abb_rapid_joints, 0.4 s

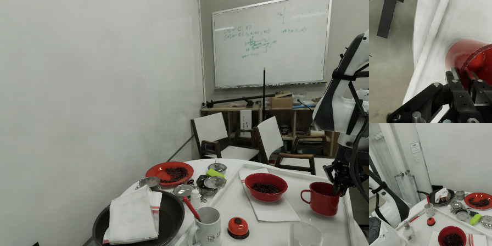R joints -13 14 -10 -156 68 169 -21, 322 -189 97, 15 8 -99, 92 36 17, 7. Camera 388 575 527, 57 -79 -24, -82 -57 -8
MoveAbsJ [-13.2,13.8,-10.4,-155.7,68.5,168.9,-21.3], vmax, fine, tool0;
g_MoveTo 7.4;

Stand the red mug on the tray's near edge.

MoveAbsJ [-15.6,18.3,-7.6,-152.2,77.6,170.2,-30.7], vmax, fine, tool0;
g_MoveTo 0.0;
